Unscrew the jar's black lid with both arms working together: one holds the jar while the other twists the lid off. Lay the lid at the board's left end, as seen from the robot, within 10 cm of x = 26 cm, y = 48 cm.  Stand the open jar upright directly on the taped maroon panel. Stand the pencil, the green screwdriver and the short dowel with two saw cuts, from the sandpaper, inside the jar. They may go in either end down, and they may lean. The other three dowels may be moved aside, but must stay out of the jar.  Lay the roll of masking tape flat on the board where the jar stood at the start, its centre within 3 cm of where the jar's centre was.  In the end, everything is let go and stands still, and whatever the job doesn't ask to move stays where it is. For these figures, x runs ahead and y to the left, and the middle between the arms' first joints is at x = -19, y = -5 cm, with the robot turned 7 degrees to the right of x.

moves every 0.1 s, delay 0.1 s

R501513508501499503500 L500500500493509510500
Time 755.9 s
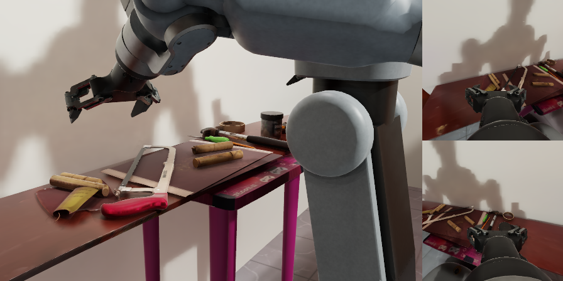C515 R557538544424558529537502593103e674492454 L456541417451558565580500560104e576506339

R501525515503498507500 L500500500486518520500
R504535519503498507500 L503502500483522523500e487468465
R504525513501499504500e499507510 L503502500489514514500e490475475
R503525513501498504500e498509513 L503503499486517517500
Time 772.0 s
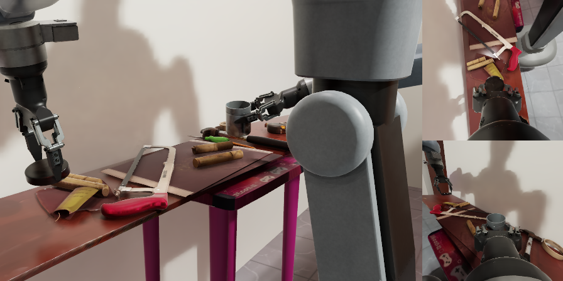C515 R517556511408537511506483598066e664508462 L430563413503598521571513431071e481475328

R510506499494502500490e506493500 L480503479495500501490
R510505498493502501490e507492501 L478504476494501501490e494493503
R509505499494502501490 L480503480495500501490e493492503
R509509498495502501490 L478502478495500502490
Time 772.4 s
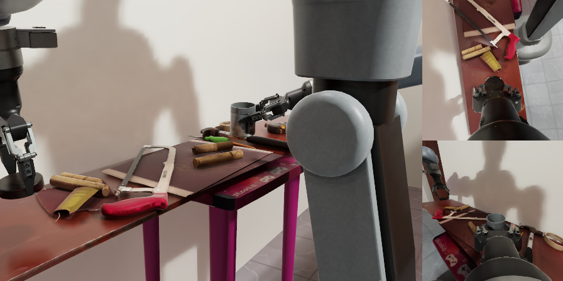C515 R520557511407535511509492599066e666506461 L423566404502599513571507430071e480475329

R509511498494502501490 L477504475494500502490
R508511498494501500490 L480503478494500501490
R506512499497500500490 L484509484496500500490
R504513499498500500490 L486514486497500501490e495501506
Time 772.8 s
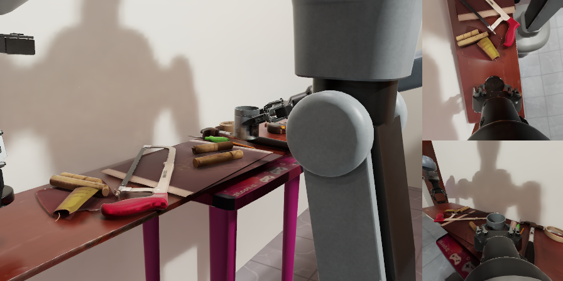C515 R522559511407534511511499599066e667505459 L415568394500600504570503429071e478475331

R504512499e502499505 L491511491e495496504
R501512498e501500507 L495510496
R501514499 L496512500
R501515499 L499515500
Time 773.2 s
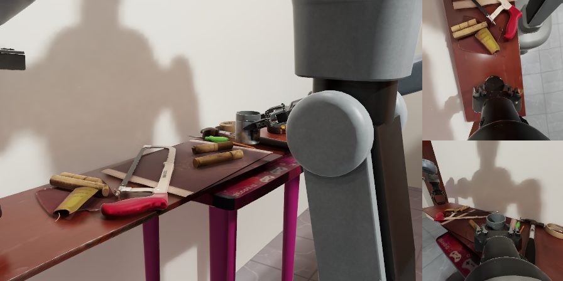C515 R523562510406534511511501599066e667505461 L412573390500600502571501429071e477476332

R501513500 L500513501
R501511499 L500510501499500500490
R501509499 L500508501e496497503
R501508499 L500505502e495494502
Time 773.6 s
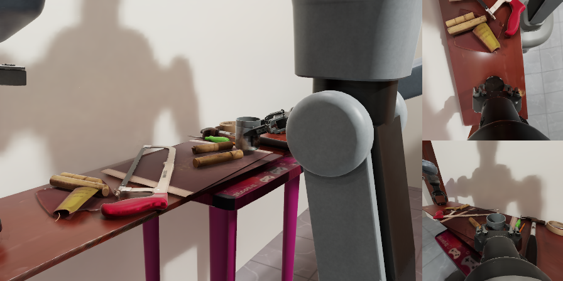C515 R523566510407534510511501599066e666506461 L412578390500600501571501429071e477478333

R501507500 L497502500
R501507499 L497503501
R501507499 L498504502
R501507499e501500505 L499504503
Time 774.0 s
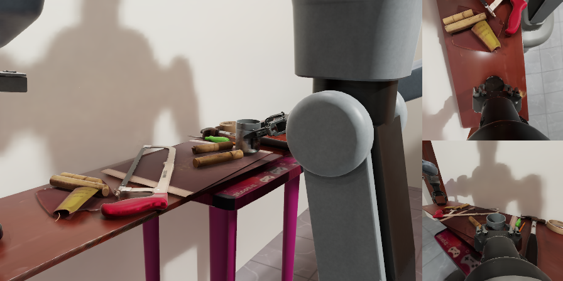C515 R523568510407534510511501599066e665506461 L412581390500600500571500429071e476477334

R500505500500500499522e501500505 L499501503501501500516
R501504499500500499522 L499500502501501500516
R501503499500500499519 L499499502501500500514
R501503499500500499507 L499499502501500500506
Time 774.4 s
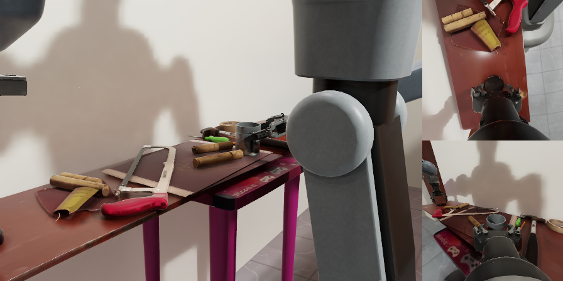C515 R523569511407534511512500599083e666506462 L412582390500600501570500429083e476478334

R501503498 L500499502
R501502499 L500499502
R501502499
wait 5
R504480500 L500481501
R507460499 L501462502500501500500
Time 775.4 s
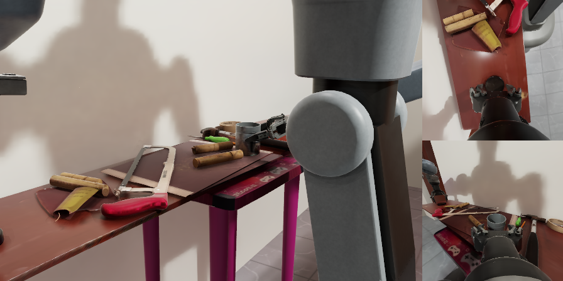C515 R524568510407535511512501599087e666506462 L412580390500600501570501429086e476477334

R506456503 L501466508499505502500
R504465505 L505482515499508503500
R503478513500500499500 L511496519500510503500
R501484520499501497500 L511499520500510503500
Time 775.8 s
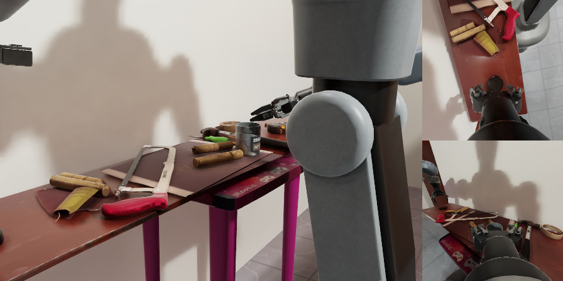C515 R526556512407536511512501599087e671500462 L413570394498600501565502424086e476473332

R499493530499501496500 L513500521499512504494
R497499535500501497500 L514501525500514504494e497500503
R498503531501501497500 L513501524500512503495e496499503
R499505530500502497500 L511500521499511504491
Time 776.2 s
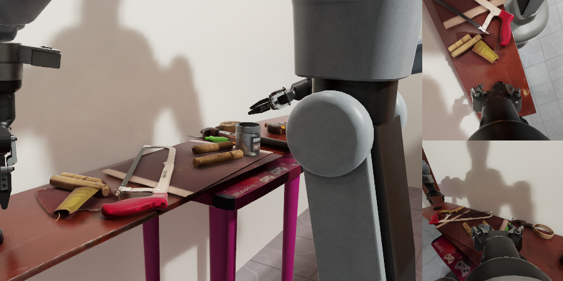C515 R526554523410541513515502599087e670502469 L417570402492600500551504414082e475473333

R498506534499502496500 L511499524500513505492
R498505531500501497500 L513500523501512503494
R498504531500501497506 L512500523500511503492
R498507534499502496505 L512500525499513504493
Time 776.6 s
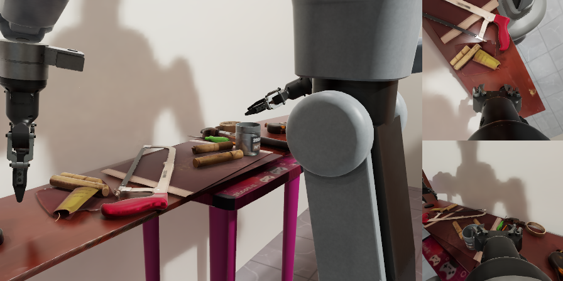C515 R525557535412546514517502599087e666507476 L420570410487599501537506407073e474474334

R498504532500502497500 L513501523500511503495
R498504531499502497500 L512500522500511503492
R498506534499502496500 L512499524500513504493
R498504532500501497500 L513500523500512503494
